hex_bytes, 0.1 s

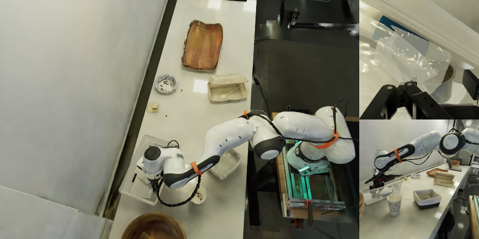R -132 1276 266, -6 98 -17, 17 -16 -97, 66. Camera 1303, 0 89 46, 100 0 0

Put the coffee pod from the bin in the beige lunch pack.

8007FE7FA803809802B75
